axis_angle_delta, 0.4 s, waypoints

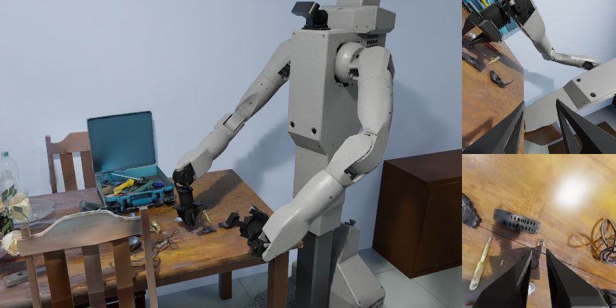R 586 -176 36, -4 17 -98, 99 13 -1, 24. L 500 98 177, -48 -87 12, -35 31 89, 52. Base. Head -23 60. Camera 1379 1114 894, -58 -74 -34, -79 61 0

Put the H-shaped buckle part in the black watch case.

right position: 0.0 1.1 -1.3; rotation: -0.18 0.64 0.75 0.2; gripper: 2.5
left position: 0.0 0.0 0.0; gripper: 5.4
base: 0.0 0.0 0.0
head: 0.1 -0.1
